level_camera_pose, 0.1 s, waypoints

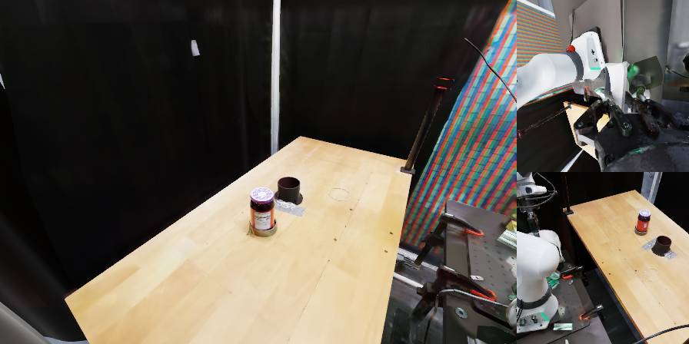R 497 289 141, 39 83 40, -59 56 -58, 33. Camera 486, -1 52 86, 100 1 0
R624572285539583540441556442033

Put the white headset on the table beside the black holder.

R623559287540583539441556441000
